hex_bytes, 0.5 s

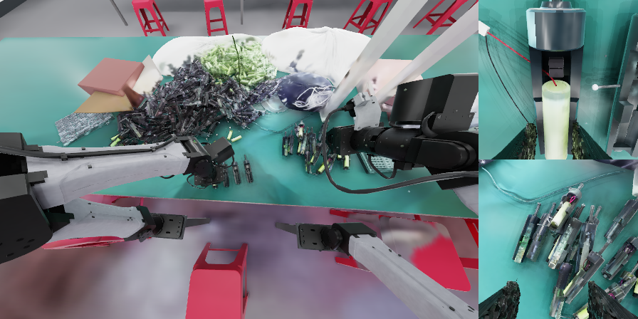R 268 347 220, -10 78 62, 99 0 16, 46. L -122 533 135, -1 100 -1, 99 1 15, 25. Camera 563, -3 92 39, 100 3 0

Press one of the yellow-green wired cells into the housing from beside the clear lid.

8008008008008008008368A87FE79C79A83B7FAB91
